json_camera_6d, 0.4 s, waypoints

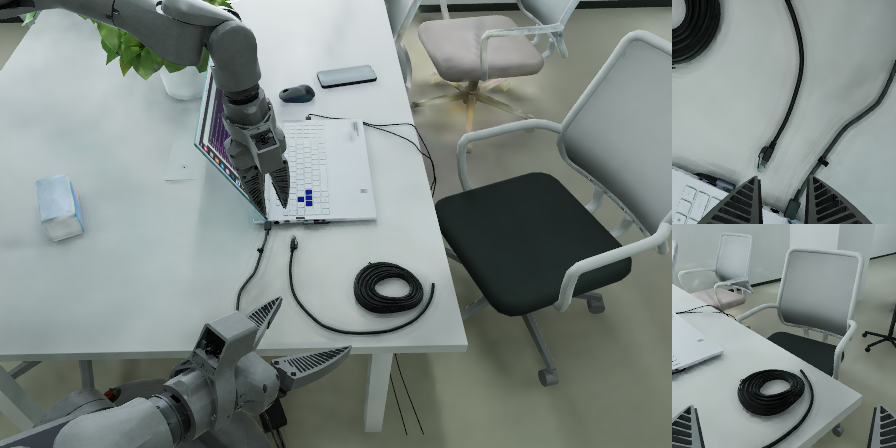R -38 149 777, 58 -25 77, 77 46 -44, 119. L -121 -38 1029, 11 69 71, -90 37 -22, 32. Camera 869, 0 -68 -73
{"right": {"position": [-0.038, 0.149, 0.777], "rotation": [0.244, -0.856, -0.456, 0.774, 0.455, -0.441], "gripper": 0.119}, "left": {"position": [-0.121, -0.038, 1.029], "rotation": [0.420, 0.616, -0.666, -0.901, 0.372, -0.224], "gripper": 0.032}}

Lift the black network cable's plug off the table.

{"right": {"position": [-0.038, 0.149, 0.777], "rotation": [0.244, -0.856, -0.456, 0.774, 0.455, -0.441], "gripper": 0.119}, "left": {"position": [-0.088, 0.013, 1.102], "rotation": [-0.019, 0.801, -0.599, -1.000, -0.013, 0.014], "gripper": 0.032}}
